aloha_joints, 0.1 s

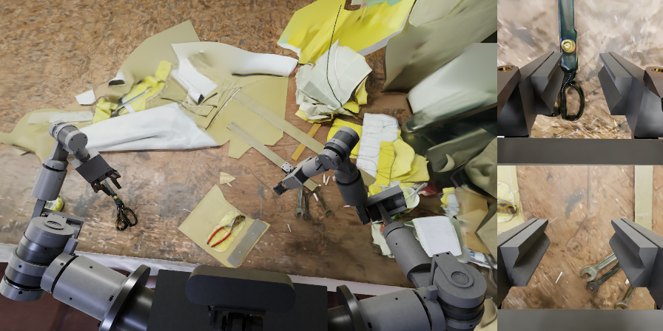R joints 150 -88 -104 -98 38 129 5, 398 -106 205, 19 24 -95, 79 -61 0, 51. L joints 66 64 -94 -97 -49 124 -75, 357 539 77, -15 -15 -98, 71 -70 -1, 30. Camera -42 -5 1257, 42 2 -91, 10 -100 2
[1.145, 1.124, -1.647, -1.696, -0.847, 2.167, -1.304, 0.41, 2.617, -1.528, -1.812, -1.714, 0.657, 2.254, 0.083, 0.69]

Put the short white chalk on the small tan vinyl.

[1.036, 1.149, -1.611, -1.806, -0.892, 2.298, -1.446, 0.29, 2.621, -1.534, -1.818, -1.701, 0.655, 2.251, 0.080, 0.69]
